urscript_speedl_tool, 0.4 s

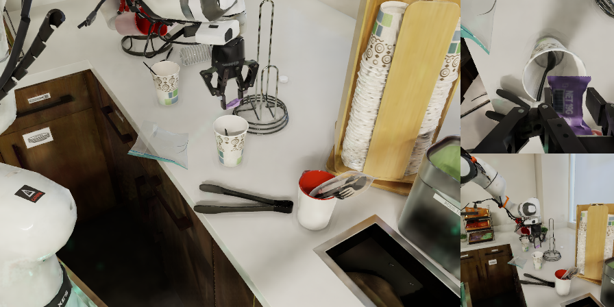R 2 593 860, 6 99 -13, 94 -2 35, 41. Camera 768, 0 66 75, 100 0 0

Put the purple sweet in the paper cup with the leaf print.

speedl(in_tool([0.011, -0.011, 0.016, 0.02, -0.04, -0.02]), a=5)
rq_move(252)
